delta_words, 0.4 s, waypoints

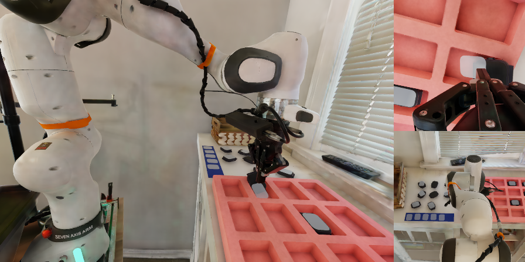R 192 224 382, 1 100 3, -28 -2 96, 0. Camera 286, 2 26 97, 100 -7 0

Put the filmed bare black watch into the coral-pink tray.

R left 1 up 17 away 5 tipaway 1 ccw 17 tipright 1 close 1
